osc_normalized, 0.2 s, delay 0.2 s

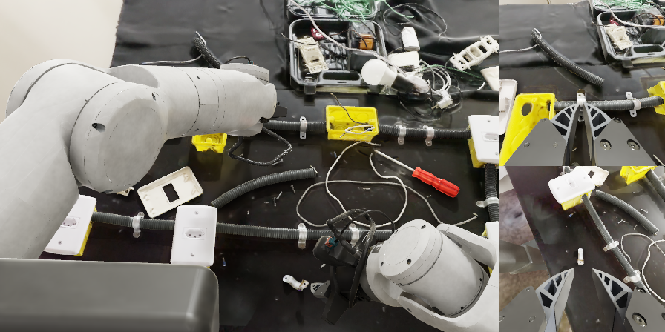R 238 -191 99, 21 37 -90, 88 -47 1, 30. L 600 -55 63, 54 -4 -84, -8 -100 -1, 13. Camera 29 -79 819, 50 3 -86, 5 -100 0

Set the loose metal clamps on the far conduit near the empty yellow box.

[0.021, 0.049, -0.112, 0.010, 0.000, -0.003, 0.33, -0.012, 0.004, -0.079, 0.000, 0.021, -0.005, 0.86]
